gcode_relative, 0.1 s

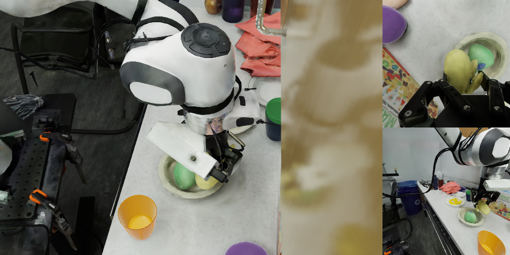R 594 -184 104, 6 6 -100, -71 71 0, 62. Camera 528 -653 785, 4 64 -76, 100 -6 0

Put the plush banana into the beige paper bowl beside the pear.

G91 G1 X-1.4 Y0.1 Z-4.5 A0.0 B0.0 C2.6 S22.6
